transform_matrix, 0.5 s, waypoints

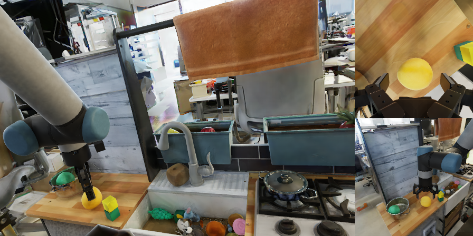R 590 252 60, 1 3 -100, -65 -76 -3, 85. Camera 179 -294 428, 86 41 -30, 37 -91 -19
matrix: 0.762 -0.648 0.013 0.590 -0.648 -0.761 0.033 0.252 -0.011 -0.034 -0.999 0.060; gripper: 0.085

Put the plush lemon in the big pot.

matrix: 0.761 -0.649 0.011 0.589 -0.649 -0.760 0.030 0.252 -0.011 -0.031 -0.999 0.038
